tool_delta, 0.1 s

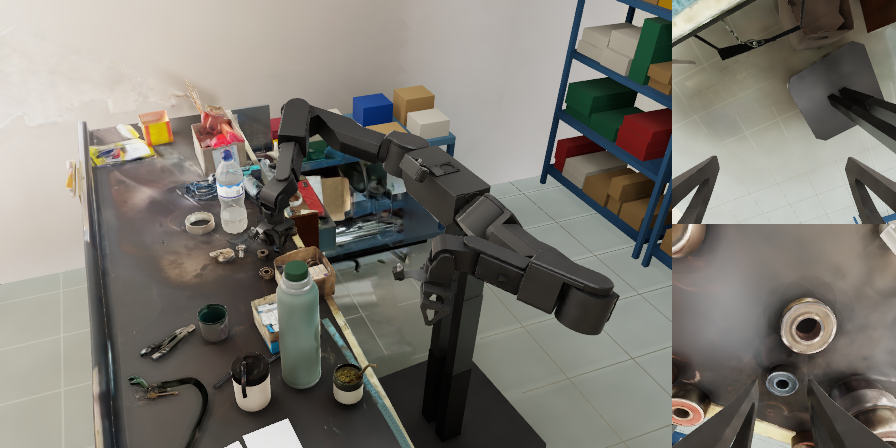R -178 1133 1547, 0 100 1, -78 -1 63, 37. L 223 1030 1152, -13 99 1, 10 0 99, 99. Base. Camera 1156, 0 56 83, 100 0 0

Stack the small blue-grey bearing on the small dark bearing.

R498497509501499500501 B500500500
